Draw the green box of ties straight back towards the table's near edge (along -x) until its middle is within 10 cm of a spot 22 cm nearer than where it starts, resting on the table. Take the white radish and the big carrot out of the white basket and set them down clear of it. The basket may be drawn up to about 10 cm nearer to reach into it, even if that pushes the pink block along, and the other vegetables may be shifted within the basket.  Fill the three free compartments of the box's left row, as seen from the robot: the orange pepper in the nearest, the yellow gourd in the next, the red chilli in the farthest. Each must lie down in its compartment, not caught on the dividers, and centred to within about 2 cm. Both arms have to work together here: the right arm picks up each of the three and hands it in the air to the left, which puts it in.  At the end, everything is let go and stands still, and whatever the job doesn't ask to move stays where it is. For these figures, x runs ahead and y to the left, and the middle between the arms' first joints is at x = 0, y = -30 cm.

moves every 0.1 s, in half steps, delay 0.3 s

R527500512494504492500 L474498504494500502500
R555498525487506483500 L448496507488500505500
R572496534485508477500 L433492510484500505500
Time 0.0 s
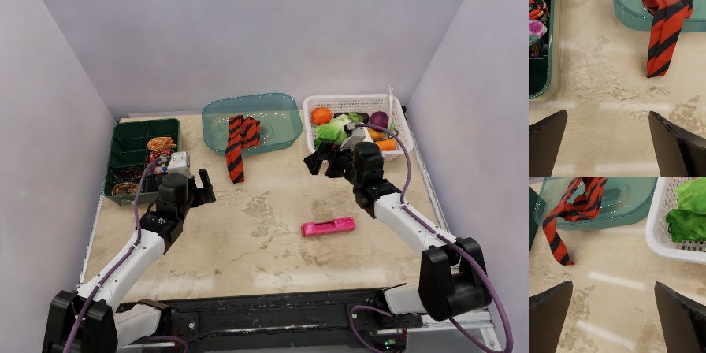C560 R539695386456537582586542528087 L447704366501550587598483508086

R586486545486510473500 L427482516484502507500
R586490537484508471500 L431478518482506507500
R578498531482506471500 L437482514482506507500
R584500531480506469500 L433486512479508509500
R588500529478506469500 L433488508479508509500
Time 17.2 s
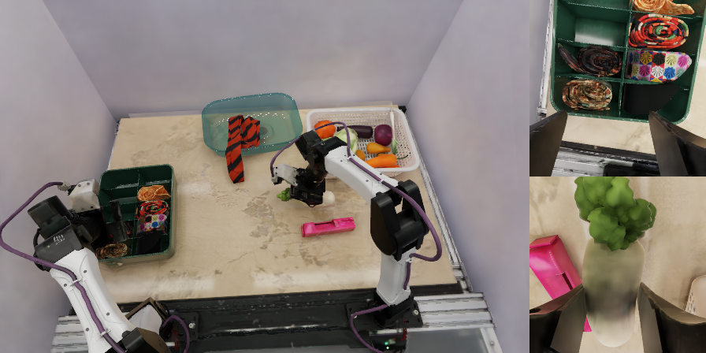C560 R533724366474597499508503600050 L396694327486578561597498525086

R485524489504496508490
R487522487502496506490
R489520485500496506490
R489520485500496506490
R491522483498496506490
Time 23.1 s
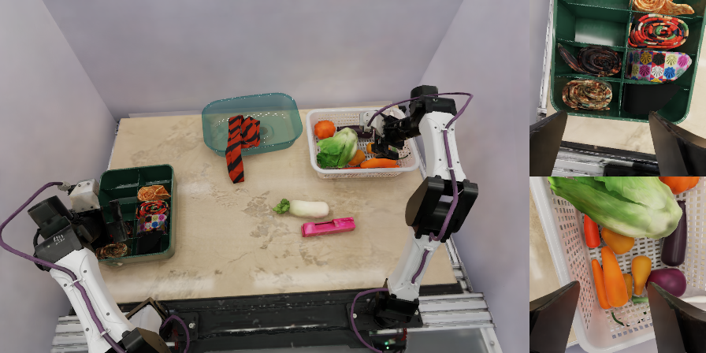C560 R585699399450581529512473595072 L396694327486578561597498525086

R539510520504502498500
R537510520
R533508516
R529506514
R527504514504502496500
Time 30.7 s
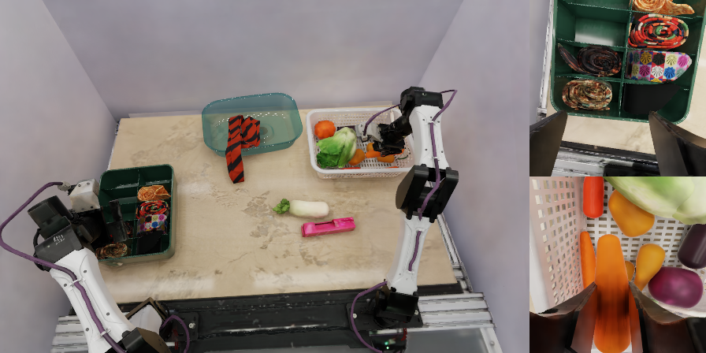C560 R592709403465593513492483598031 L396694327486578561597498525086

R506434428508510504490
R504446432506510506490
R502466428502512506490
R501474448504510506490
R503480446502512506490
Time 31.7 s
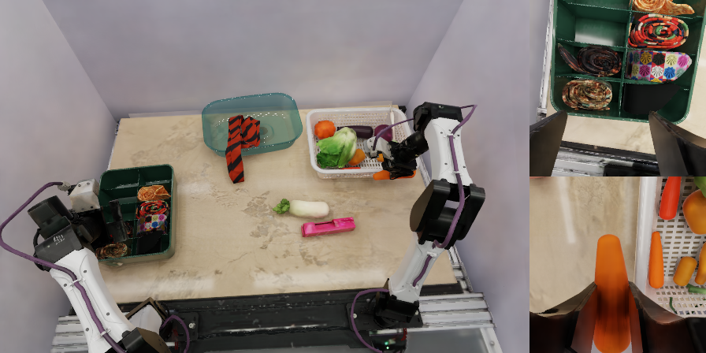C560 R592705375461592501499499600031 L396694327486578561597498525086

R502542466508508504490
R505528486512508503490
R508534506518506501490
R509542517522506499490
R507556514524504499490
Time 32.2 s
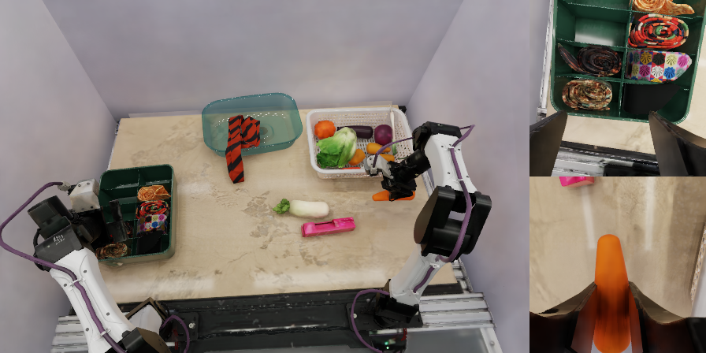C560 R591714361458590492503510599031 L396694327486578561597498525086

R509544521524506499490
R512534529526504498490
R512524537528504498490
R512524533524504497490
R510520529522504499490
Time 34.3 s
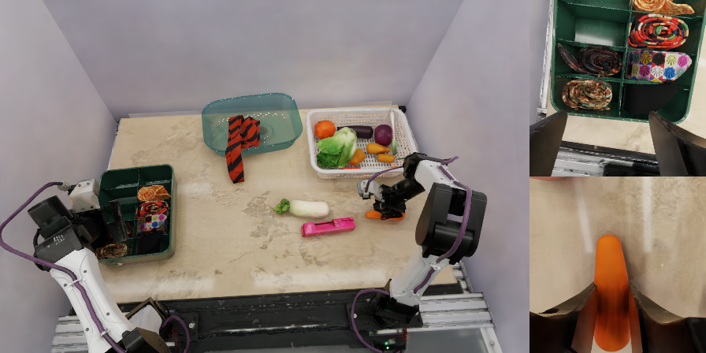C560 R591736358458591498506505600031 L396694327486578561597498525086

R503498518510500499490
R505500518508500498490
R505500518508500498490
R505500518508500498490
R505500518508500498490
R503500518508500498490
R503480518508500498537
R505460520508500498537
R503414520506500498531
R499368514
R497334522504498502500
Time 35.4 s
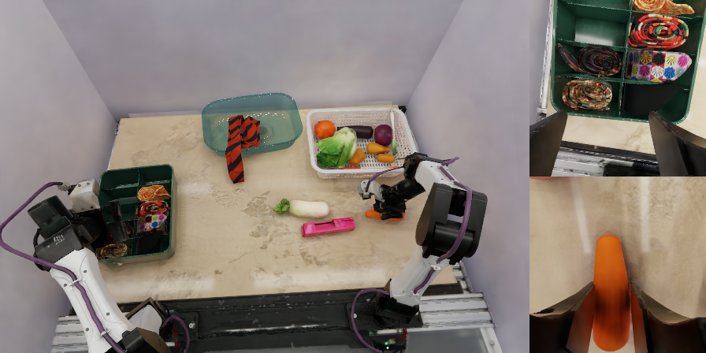C560 R592736359458591500506503600050 L396694327486578561597498525086

R491322516504496506500
R482340531509492513500
R477364549513488521500
R475408559515486525500
R474450563512484527500
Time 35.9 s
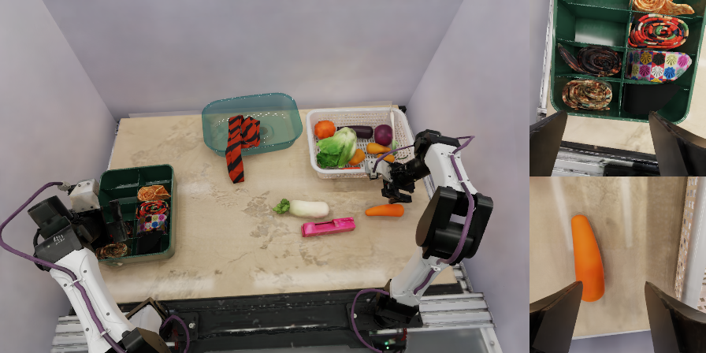C560 R594716370460591509505492600066 L396694327486578561597498525086

R477474557513484525500
R478470561519484525500
R482460571525486523500
R482456573527486524500
R481470577523486523500
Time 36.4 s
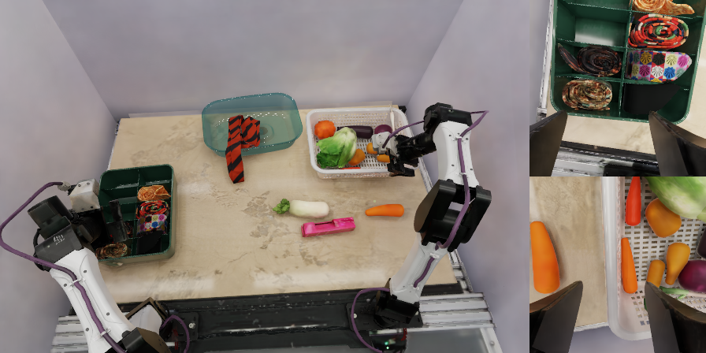C560 R592704386450584518500479598066 L396694327486578561597498525086

R482484575519486525500
R482494569515486523500
R482494541509490521500
R483502515499492516500
R484506497493494512500
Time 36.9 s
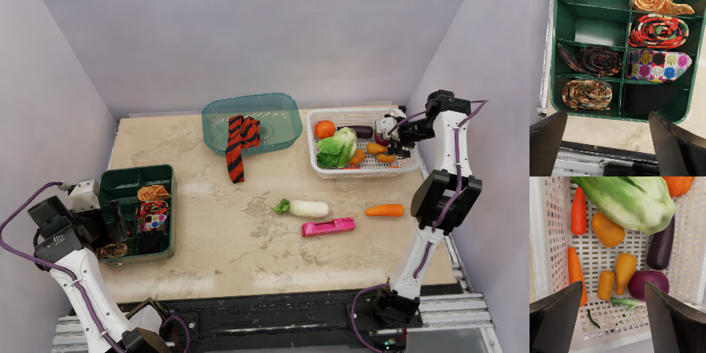C560 R591702406438573528495461592066 L396694327486578561597498525086

R486508493491496510500
R488516491489496509500
R489514489490498507500
R489506489492498508500
R489500489492498506500
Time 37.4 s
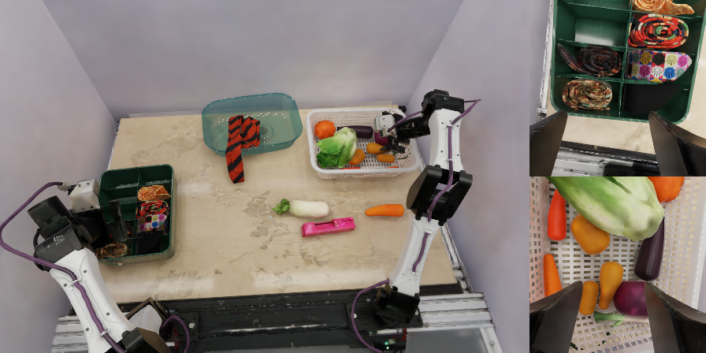C560 R591708410434570526495461592066 L396694327486578561597498525086

R488498491492498506500
R488502491492498506500
R487504489492498508500
R485496485492498506500
R485490485494498506500
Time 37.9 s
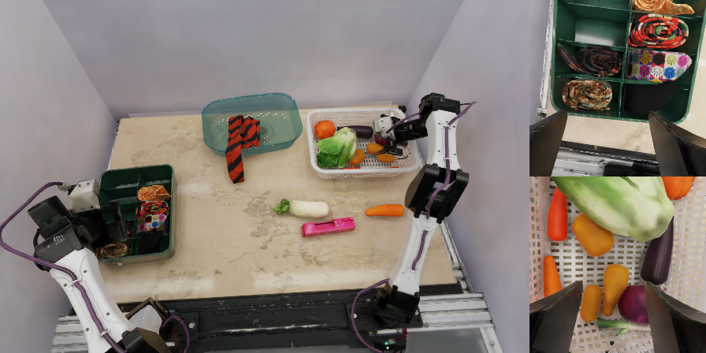C560 R591712411433570524495464593066 L396694327486578561597498525086

R485486485494498506500
R487486485494498506500
R487486485494498506500
R487484485494498506500
R487484485496498504500
R489488487
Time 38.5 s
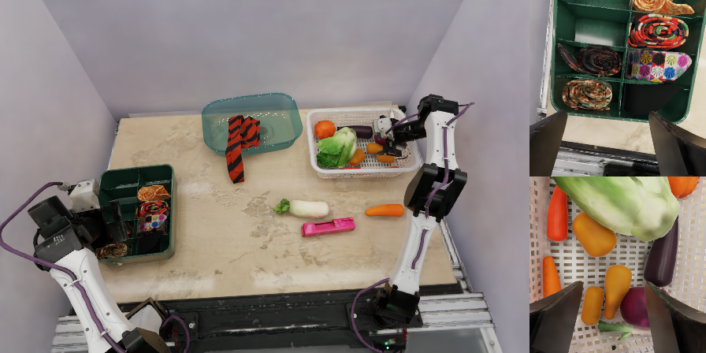C560 R591714411433570523495465594066 L396694327486578561597498525086

R490494491
R494494494
R496494496
R500496498
R500496500
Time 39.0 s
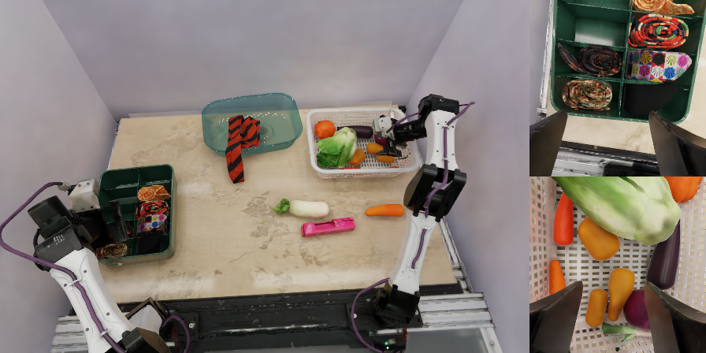C560 R590712410431569521495467594066 L396694327486578561597498525086

R500494500
R500490502
R500490502
R502488504
R502488504
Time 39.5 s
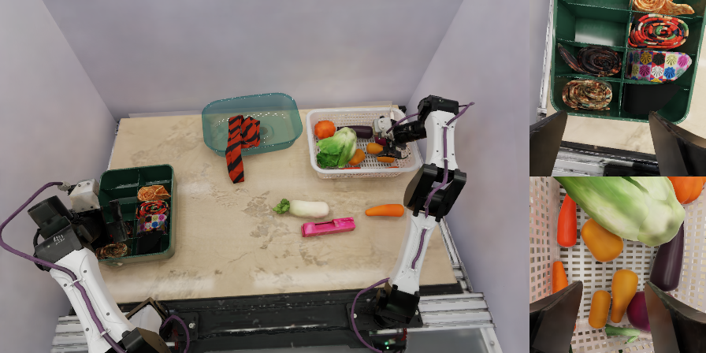C560 R590713409431569520496469595066 L396694327486578561597498525086

R502488504
R500492504
R500496502
hold
hold
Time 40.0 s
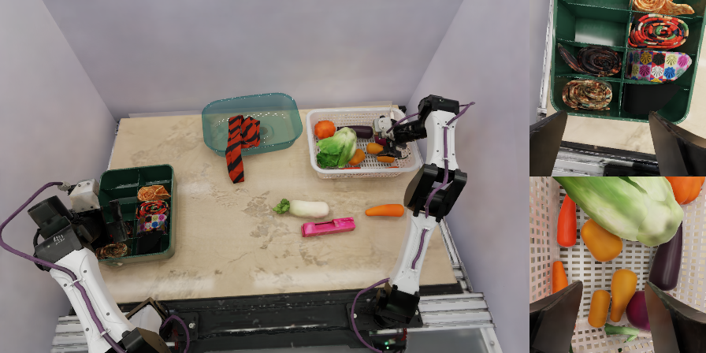C560 R590712409431569521495467594066 L396694327486578561597498525086

hold
hold
R490532501498496500500
R478558505496494500500
R476564507496494500500
R471566512500492498500
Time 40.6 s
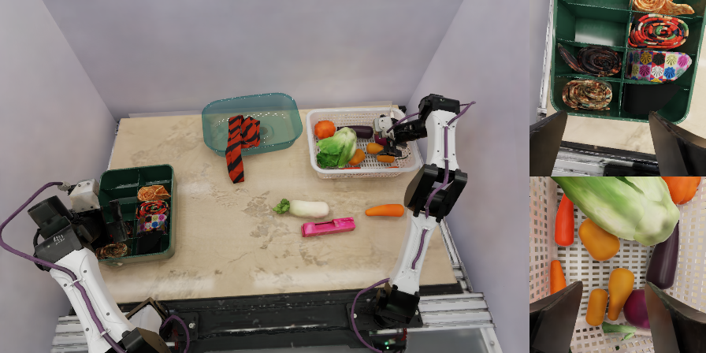C560 R590712409431569521495466594066 L396694327486578561597498525086

R475560517506492496500
R479560517506492496500
R487544515506494496500
R489528519510494495500
R489530513508494494500
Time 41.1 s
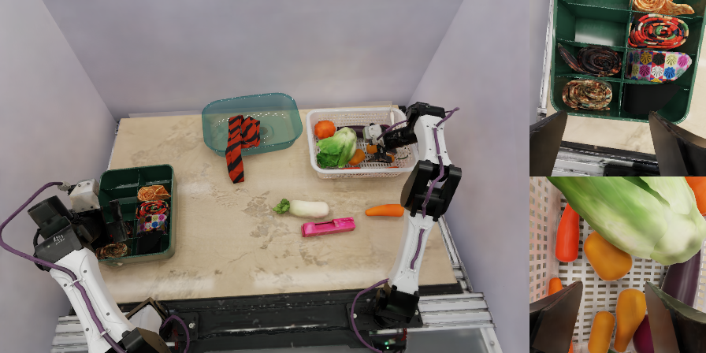C560 R584723409430569516492470595066 L396694327486578561597498525086

R488534507506494496500
R487526509506494496500
R489516511508494494500
R491514510508496494500
R492516506506496496500
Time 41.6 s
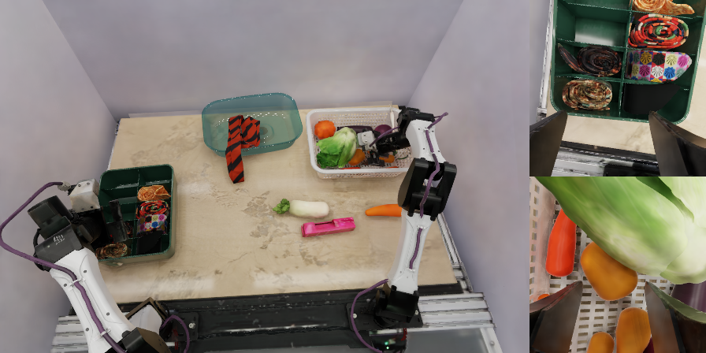C560 R581729410430569516488467594066 L396694327486578561597498525086

R494516506504496496500
R498510508504496496500
R500506506504498496500
R500506504
R502508502
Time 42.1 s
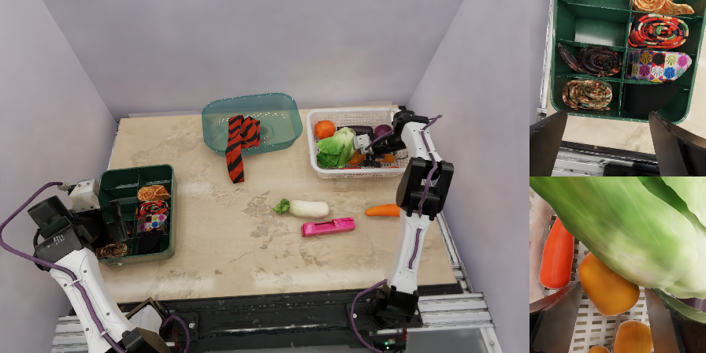C560 R578732411430569516486464592066 L396694327486578561597498525086

R502506502
hold
hold
hold
R502504500500500498470
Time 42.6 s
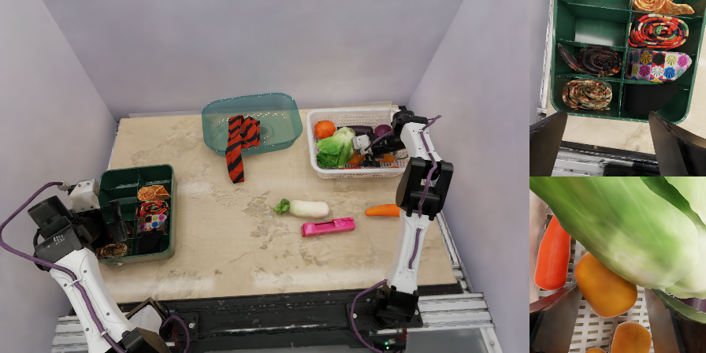C560 R578732412430569517485463592066 L396694327486578561597498525086

R502504498498500498470
R502504498498500498477
R502502498498500498485
R502502498498500498485
R504502500500500498486
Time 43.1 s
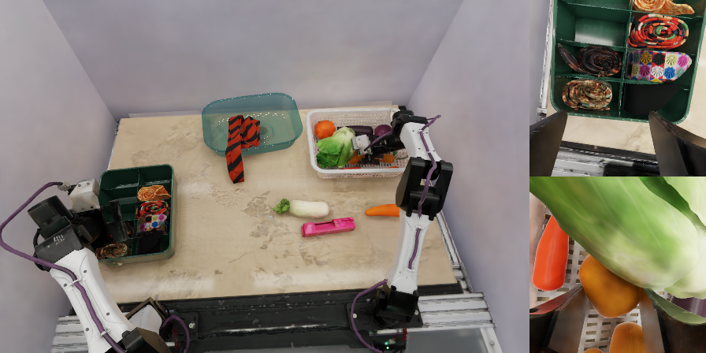C560 R578732412430569517485462591051 L396694327486578561597498525086

R520478495496504500490 L518498507508504502500
R537452492490510499490 L535498512516510503500
R545436489488512501490 L545496517520512505500
R541418490494512504490 L551494519522512503500
R537424482496512506490 L551490525524512503500
R529424478496512508490 L549494525524512501500
R517434483500508506490 L533496520518506499500
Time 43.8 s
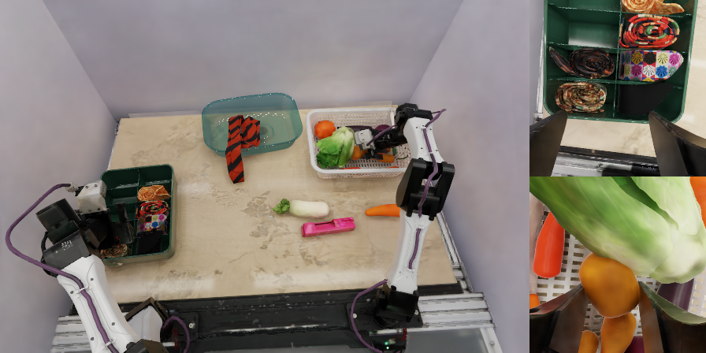C560 R580724413432571518485462591051 L401695327487575565598500520086

R510410493508508506490 L531494520520506501500
R506398494514506505490 L533492522520506501500
R504386496516506507490 L543496525522508501500
R504404496514506507490 L531494520518506501500
R485414487501510510490 L529492522520504503500
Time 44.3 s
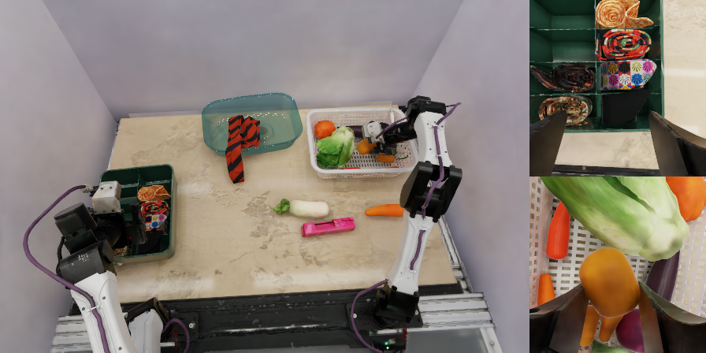C560 R584715411432571520487462592051 L409694330491567574599500512086

R461426474489514513490 L531492522522504503500
R446428469481516515490 L539494524524506503500
R426438462473518516490 L545490525526506504500
R410448457467516516490 L540484528528504504500
R412464455465518516490 L536486528528504504500
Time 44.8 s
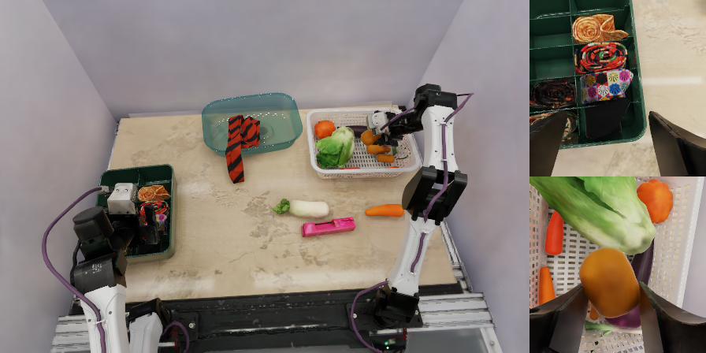C560 R583701410433570525490458590051 L418694333497560580600500503086

R415474453461520516490 L536486528528504504500
R419478453459522516490 L536486530530502504500
R426482456459522516490 L536482528528502502500
R423486453457520518490 L536480530530502502500
R419490453455520517490 L534476530532502502500
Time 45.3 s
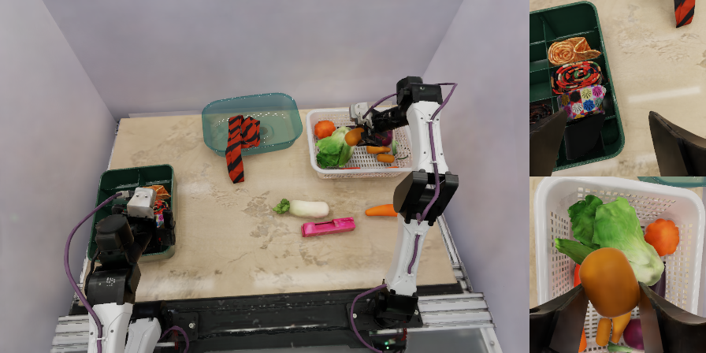C560 R565693403431570517499475597051 L429693336506547588600504491086

R423488453457520518490 L534478530530502502500
R417482453455520519490 L538478530532504502500
R413478451455520521490 L540474532534504500500
R420476457459518522490 L536476530532502500500
R416474457457518523490 L540474530532504500500
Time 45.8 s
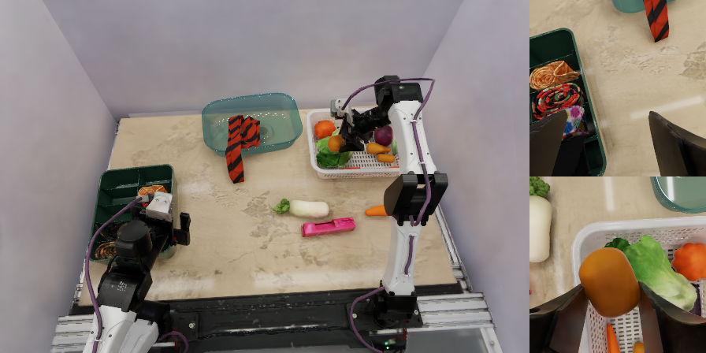C560 R551693395429570508508497600051 L439693340514536592598508482086

R412472455454516525490 L542472533534504500500
R424474461459516524490 L536476528530502502500
R418472461457514523490 L540476528532504502500
R412474461453516523490 L544470531536506502500
R428476470459514522490 L536470528534504502500
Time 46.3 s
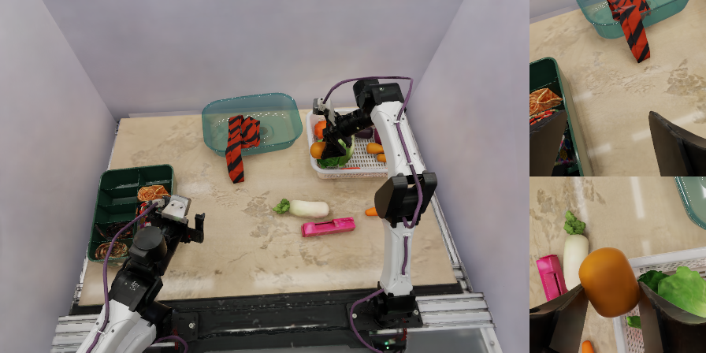C560 R537691388426567498515520597051 L449693343522523595596511475086

R420482467453514521490 L544470529536508502500
R416484469447514521490 L548464529538508502500
R431490480455512519490 L539464522534506500500
R423494475449512519490 L545464523536508500500
R420500469441512517490 L549462523540510500500
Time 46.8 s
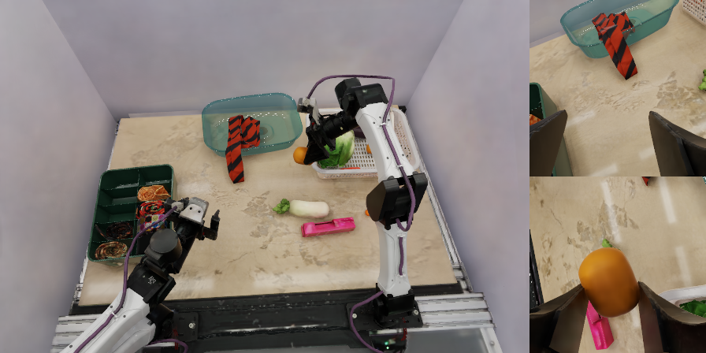C560 R526687382422562491519537591051 L458693347528513595594517470086

R412496467435516514490 L561456526544514499500
R404496466431516514490 L569454526546516499500
R406494466433516512490 L567452522546516499500
R417494475439516512490 L559442515546516495500
R429496484447514511490 L552436509547516493500
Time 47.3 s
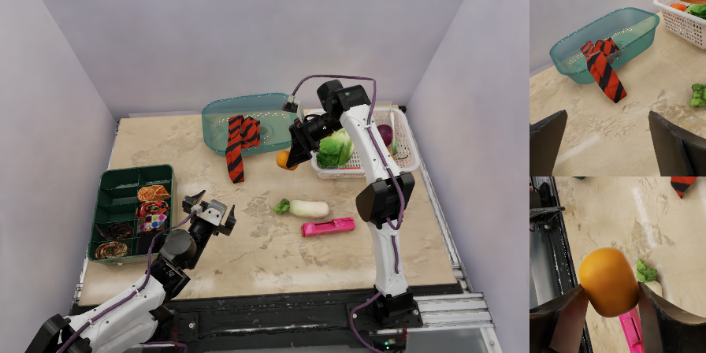C560 R512686374418555480524562574051 L470695353537502593589527464086

R452504495459510510490 L532438504537512492500
R458500498465508510490 L528440502533510492500
R462502500469508510490 L526442502529510492500
R460506500469506510490 L530452504526510494500
R462508498471504510490 L530464504522510495500
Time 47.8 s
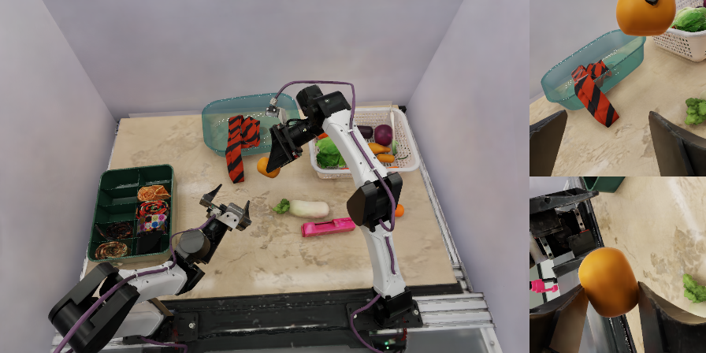C560 R501684369416549474528578556051 L478693356544489589586534462086

R464500498477504513490 L528460502520508495500
R468500498477504513490 L526456502520508495500
R470500498477504511490 L524456501520508495500
R472484496483502513490 L524462503518508495500
R476478497489500513490 L520470501516506495500
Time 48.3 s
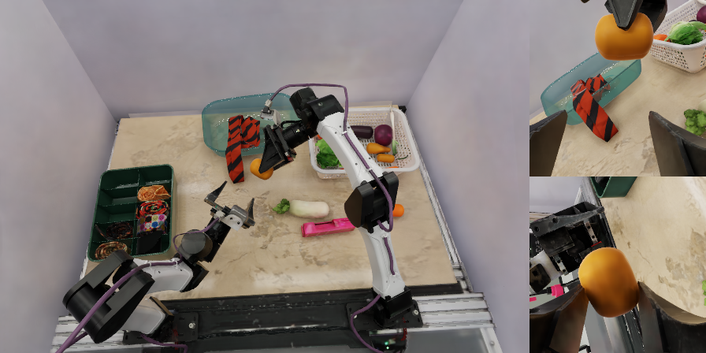C560 R496686368416546472531584544051 L482692357548482586584537461086

R482480497491500514490 L514470501512504495500
R488482499493500512490 L510468499512504495500
R490484499493500512490 L508468498510504495500
R492482500495498512490 L508468498510504495500
R492482500497498514490 L506470498510502495500
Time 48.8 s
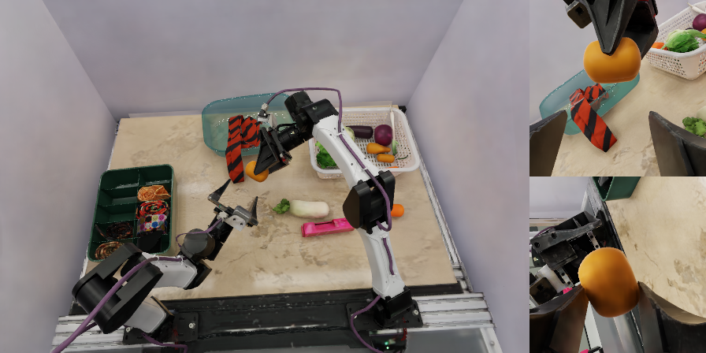C560 R494686367415544471532586539051 L484691358550480584583538460086

R494482498497498512490 L506472498510502497500
R496486500497498510490 L504480498506502498500
R498490500 L502492498
R500492500
hold
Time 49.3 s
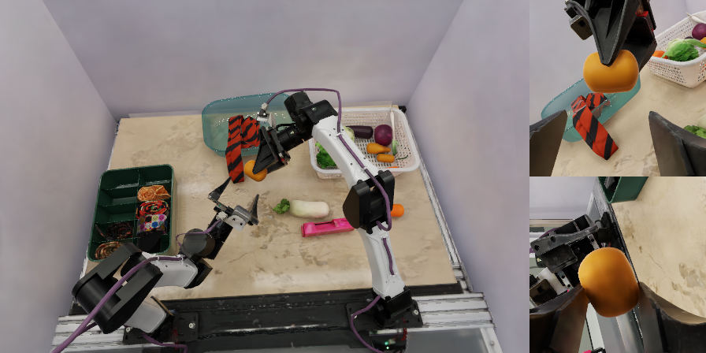C560 R493685367414540470528588538051 L485688358550475583584538461086

hold
hold
hold
hold
R502504500 L500504500
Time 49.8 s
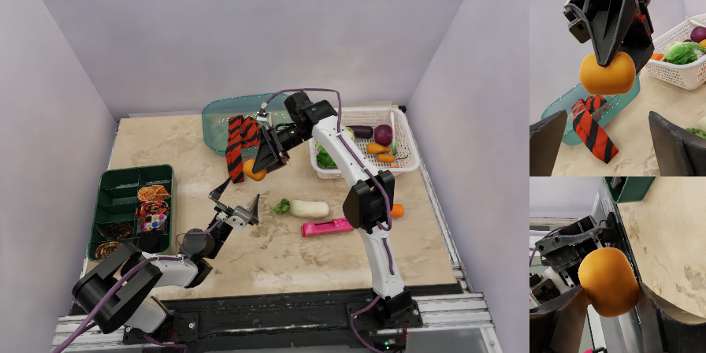C560 R492684367413538469526589537051 L485687358551474582583539461086

R502506500 L500506500
R502508500 L500506500
R500508500 L500506500
R500506500 L500506500
R500506500
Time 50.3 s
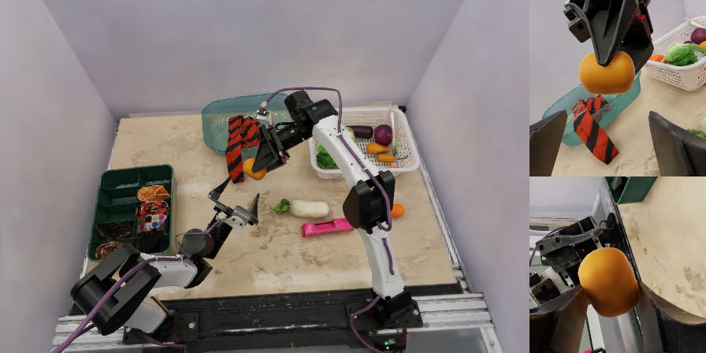C560 R492683367413538469525589538051 L485686357551474582583539461086

R500506502
R500506502 L511492519500498498500
R500506502 L520484533
R500506502 L527478546498498496500
R500506502 L522492537
R500506502 L516508533494498502500
R500506502 L514514531492498502500
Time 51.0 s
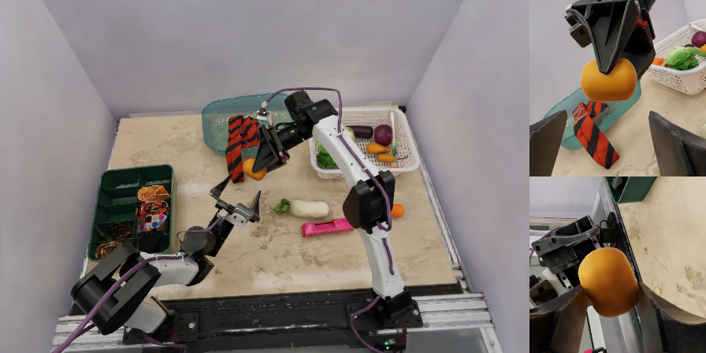C560 R492683367413538469525589537050 L487684359550472582584538461086

R500506502 L514510533494498502500
R500506502 L514506531
R500506502 L512508527
R500506502 L510510527
R500506502 L508510527
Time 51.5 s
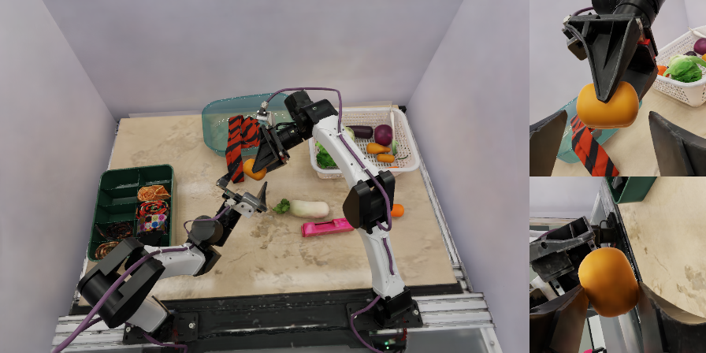C560 R492683367413538469525589537050 L491681365550472582584538461086

R500504502 L508510527
R500504500 L505510522
R500504500 L503512520
L499514516
L497512514
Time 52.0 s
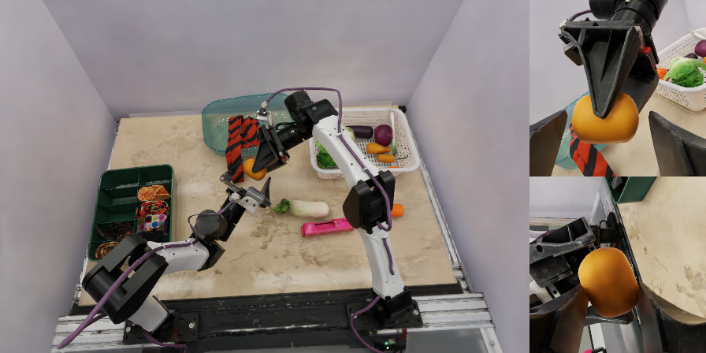C560 R492683367413538469526589538050 L493680367550472582584538461086

L497512514
L497512514
L497510512
L500506506
hold
hold
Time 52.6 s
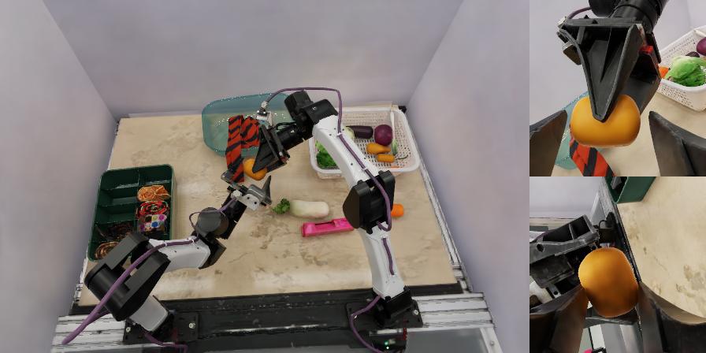C560 R492683367413538469526589538050 L493681369550474583584539461086

hold
hold
hold
L500498500500500500462
L500498500500500500462
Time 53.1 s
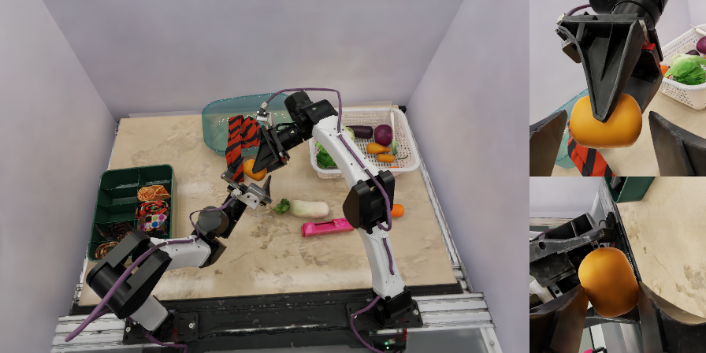C560 R492684367413538469526589537050 L493682369550474583584538461086

L500498500500500500472
L500498500500498500487
L500498500500498500487
L500498500502498500487
R518492507502502502516
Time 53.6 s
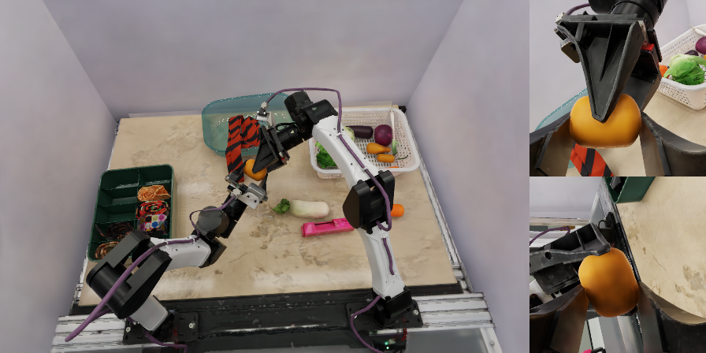C560 R492684367413538469526589538050 L493682369550475583584537460062

R535484512504502502516
R551484517512500505514 L470508494496496500490
R567484524520498505500 L443518487492494500490
R570488528526496506500 L417528479486494499490
R555494519520496505500 L423524477486494497490
R553506515524494501500 L425520478478494497490
